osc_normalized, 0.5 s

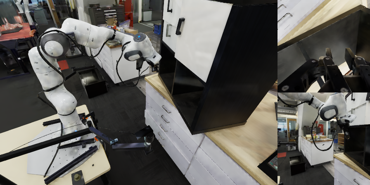R 675 -62 423, 55 17 -81, 48 73 48, 30. Camera 92 -775 919, 40 67 -62, 86 -51 -1

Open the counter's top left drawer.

[-0.063, -0.253, -0.778, 0.479, 0.012, -0.338, 0.31]
